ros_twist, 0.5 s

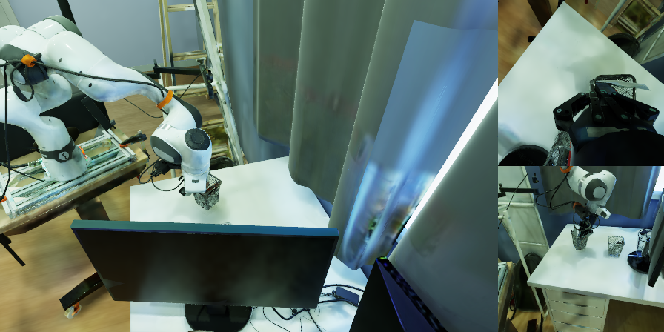R 493 282 134, -36 9 -93, -13 98 14, 5. Camera 1191 -101 938, -54 51 -66, 69 73 0

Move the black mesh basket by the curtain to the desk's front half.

twist: {linear: {x: 0.009, y: -0.122, z: -0.029}, angular: {x: 0.00, y: 0.00, z: 0.00}}
gripper: {position: 0.000}
